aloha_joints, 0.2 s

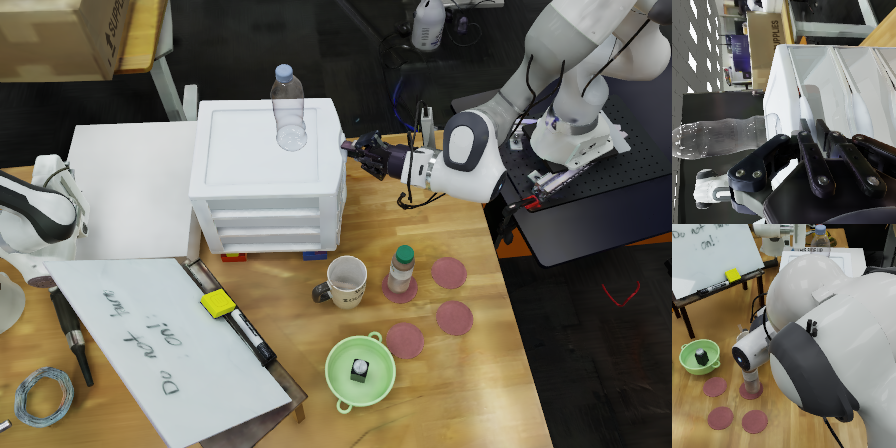R joints 54 15 -36 -132 -95 122 54, 614 -1 288, 65 -72 -24, -16 18 -97, 13. Camera 888 728 1255, -16 -49 -86, -95 32 0
[0.938, 0.264, -0.625, -2.302, -1.664, 2.136, 0.935, 0.16]

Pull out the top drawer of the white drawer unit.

[0.955, 0.235, -0.618, -2.338, -1.660, 2.109, 0.943, 0.00]
